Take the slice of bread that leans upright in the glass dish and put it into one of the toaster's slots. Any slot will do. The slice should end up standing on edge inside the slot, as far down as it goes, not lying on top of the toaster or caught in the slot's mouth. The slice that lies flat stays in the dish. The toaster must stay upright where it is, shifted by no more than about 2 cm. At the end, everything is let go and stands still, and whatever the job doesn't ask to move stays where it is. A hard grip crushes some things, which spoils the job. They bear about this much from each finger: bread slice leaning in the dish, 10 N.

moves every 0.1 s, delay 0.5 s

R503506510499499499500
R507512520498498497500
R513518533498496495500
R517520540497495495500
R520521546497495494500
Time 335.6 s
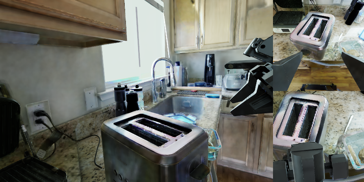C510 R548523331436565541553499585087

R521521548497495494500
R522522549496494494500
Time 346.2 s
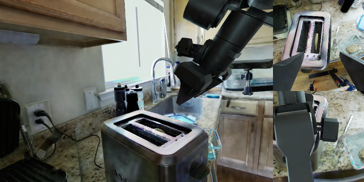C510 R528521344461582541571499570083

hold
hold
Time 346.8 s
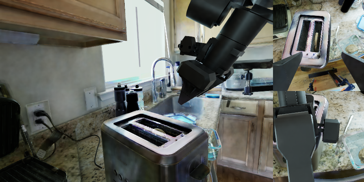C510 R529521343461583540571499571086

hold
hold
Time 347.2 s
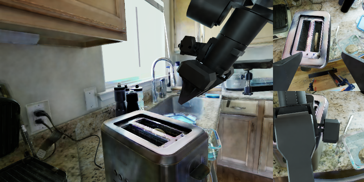C510 R529521343461582540571499571086

hold
hold
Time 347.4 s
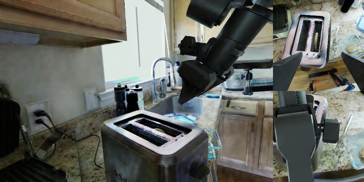C510 R529521343461583540571499571086

done
